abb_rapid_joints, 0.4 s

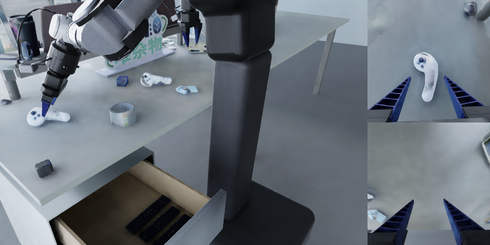R joints -57 -62 55 -95 -76 84 -49, 366 -270 371, 0 -1 -100, 5 -100 1, 71. L joints -10 55 -14 -97 27 71 22, 385 475 308, 36 35 -86, 69 -72 0, 81. Camera -506 823 754, 55 -66 -51, -76 -65 0
T_ROB_R: MoveAbsJ [-57.2,-62.2,54.9,-94.6,-75.9,83.8,-49.0], vmax, fine, tool0;
T_ROB_R: g_MoveTo 71.0;
T_ROB_L: MoveAbsJ [-10.4,54.9,-14.5,-97.0,26.6,71.0,21.7], vmax, fine, tool0;
T_ROB_L: g_MoveTo 81.0;

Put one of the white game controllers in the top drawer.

T_ROB_R: g_MoveTo 71.5;
T_ROB_L: MoveAbsJ [-10.9,53.0,-15.9,-93.7,24.9,68.4,21.8], vmax, fine, tool0;
T_ROB_L: g_MoveTo 82.0;
